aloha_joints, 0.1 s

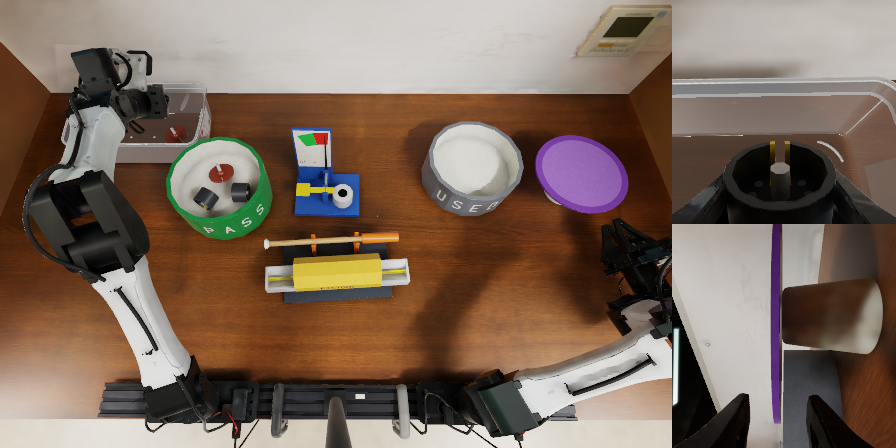R joints -65 141 63 76 -80 89, 336 -574 86, 96 27 0, 0 0 -100, 30. L joints 18 140 122 -26 13 13, 627 418 136, 74 0 -67, 0 -100 0, 44. Camera 43 1 785, 39 1 -92, 1 -100 0
[0.318, 2.439, 2.135, -0.451, 0.221, 0.224, 0.48, -1.136, 2.457, 1.096, 1.333, -1.404, 1.557, 0.33]

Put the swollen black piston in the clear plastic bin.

[0.307, 2.526, 2.186, -0.441, 0.174, 0.183, 0.36, -1.135, 2.457, 1.096, 1.333, -1.404, 1.557, 0.33]
